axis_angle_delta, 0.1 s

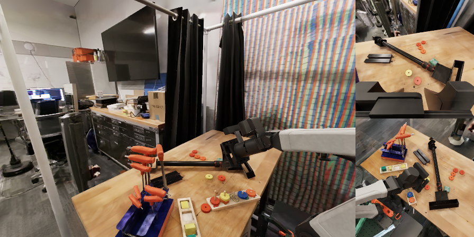R 310 -102 111, 78 -20 -59, -24 -97 0, 57. Camera 62 454 470, 69 -68 -24, -71 -71 -2

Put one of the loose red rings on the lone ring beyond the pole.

position: -0.1 -0.7 -2.4; rotation: 0.00 0.89 0.46 0.4; gripper: 5.7
